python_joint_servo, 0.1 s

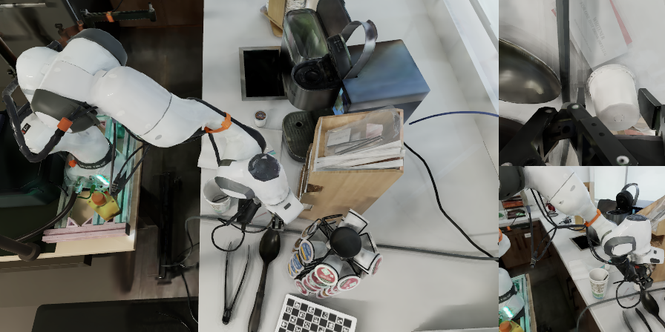R joints -36 25 12 -115 -4 152 -12, 605 -266 25, 22 -4 -98, 18 98 0, 55. Camera 473 -572 1002, 4 45 -89, 100 -8 0
arm.servo_j([-0.632, 0.437, 0.212, -2.001, -0.072, 2.654, -0.214])
arm.gripper.move(0.055)

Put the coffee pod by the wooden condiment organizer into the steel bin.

arm.servo_j([-0.632, 0.437, 0.212, -2.000, -0.070, 2.655, -0.216])
arm.gripper.move(0.053)
